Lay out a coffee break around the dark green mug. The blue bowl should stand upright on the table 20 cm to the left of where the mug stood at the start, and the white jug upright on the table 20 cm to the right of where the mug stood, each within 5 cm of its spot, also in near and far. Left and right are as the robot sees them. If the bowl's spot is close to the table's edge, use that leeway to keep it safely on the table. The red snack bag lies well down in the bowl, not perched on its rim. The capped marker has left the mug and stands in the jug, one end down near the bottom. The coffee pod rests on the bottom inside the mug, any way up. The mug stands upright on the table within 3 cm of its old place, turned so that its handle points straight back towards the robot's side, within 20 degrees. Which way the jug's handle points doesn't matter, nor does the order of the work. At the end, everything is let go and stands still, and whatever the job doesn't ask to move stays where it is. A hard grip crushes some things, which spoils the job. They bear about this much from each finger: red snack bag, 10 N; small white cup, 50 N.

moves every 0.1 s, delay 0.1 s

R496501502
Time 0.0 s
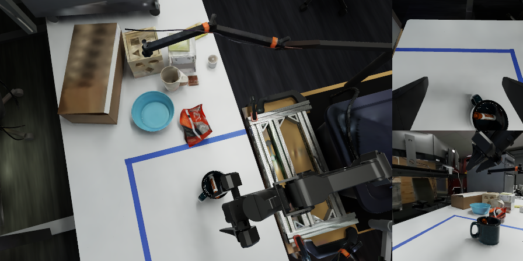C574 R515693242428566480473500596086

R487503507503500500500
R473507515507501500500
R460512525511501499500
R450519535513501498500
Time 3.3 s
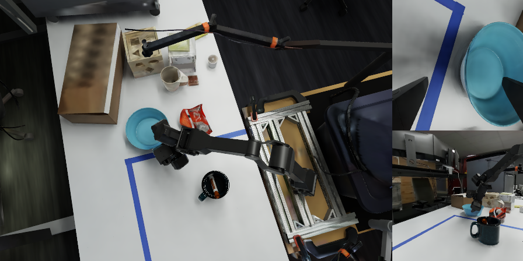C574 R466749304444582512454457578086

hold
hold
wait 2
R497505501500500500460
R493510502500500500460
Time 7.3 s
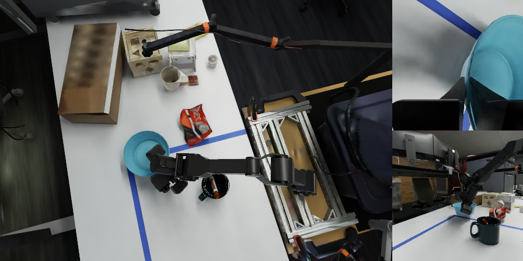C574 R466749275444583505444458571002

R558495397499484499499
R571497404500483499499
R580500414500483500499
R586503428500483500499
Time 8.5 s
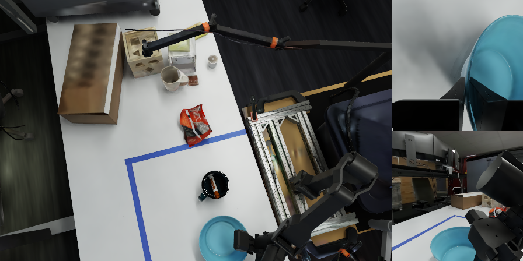C574 R543752210451583473414458528002

hold
hold
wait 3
R504508498
R511522496500501501499
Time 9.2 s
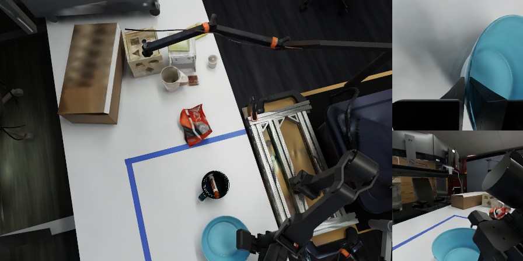C574 R545753210451582472413458527002

R514526497
R508514499
R502504500
hold
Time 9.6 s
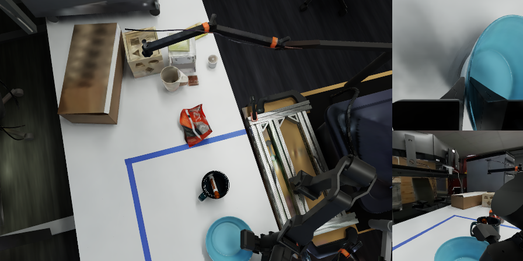C574 R549759209450582472414457528002

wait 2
R500500501500501500539
R500500501501500500539
R500500500500500499531
R500500500500500500509
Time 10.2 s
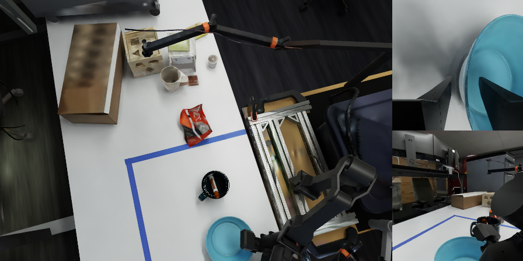C574 R548759209450582473414457528038

hold
hold
hold
hold
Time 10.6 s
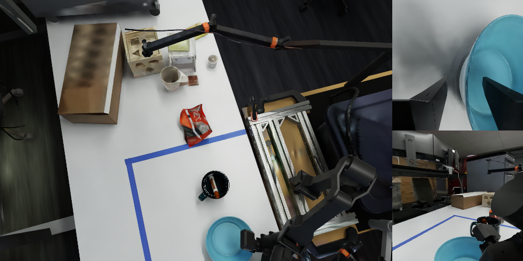C574 R549759209450582473414457528040

R502495499
R505489498
R506486498
R504491499
R504492499500500499540
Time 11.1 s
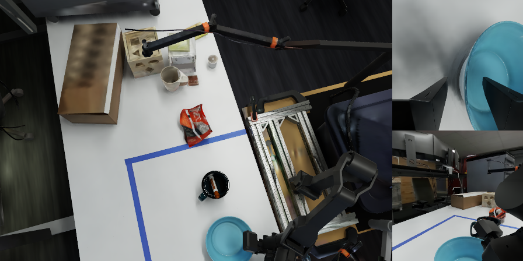C574 R550756209450582473414457528040

R505489498500500500540
R506486497500500500532
R506486498499500500510
R504491499
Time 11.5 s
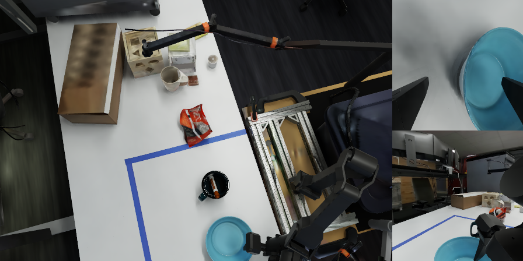C574 R552751208450582473414457528085

R502497500
hold
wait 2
R494495504497504500500
R481483516489515501500
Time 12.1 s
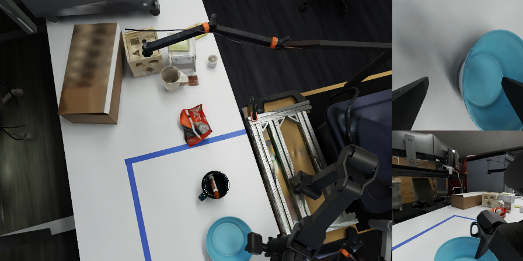C574 R552750208450582472414457529085

R468469534480528503500
R463461547474536505500
R466460554472537506500
R475466550475532507500
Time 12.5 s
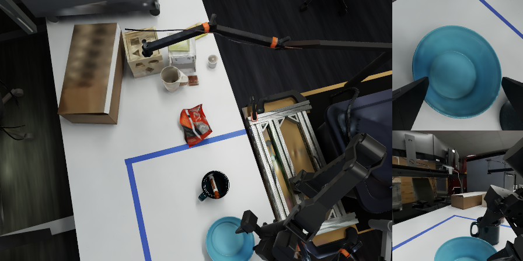C574 R540737222435571474436467570085

R486479534484520505500
R495491514493508502500
R500498503
hold
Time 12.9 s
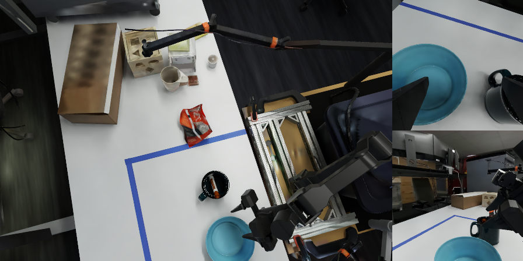C574 R535730233425562479458480588085

hold
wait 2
R497501502499502500500
R489502508496508500500
R479503517491516500500
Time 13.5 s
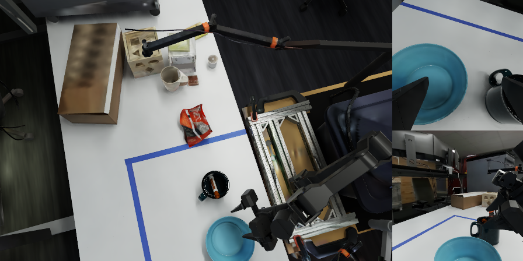C574 R534730233424562479460481589085

R470506528486524500500
R465509539482530501500
R462509552479534503500
R464510562477537506500
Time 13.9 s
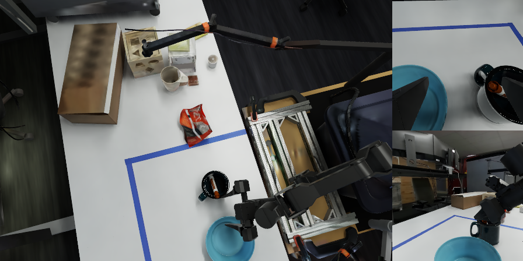C574 R522733246419559495494500600085

R469513571475539508500
R477513577475539510500
R486513581476539512500
R495513580478537513500
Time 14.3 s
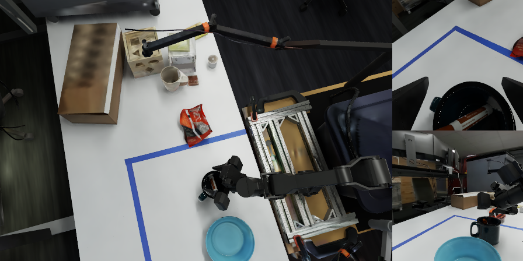C574 R511738275418552523545534583085

R503513576481534514500
R510511568484530514500
R513509555487524512500
R513507541491518509500
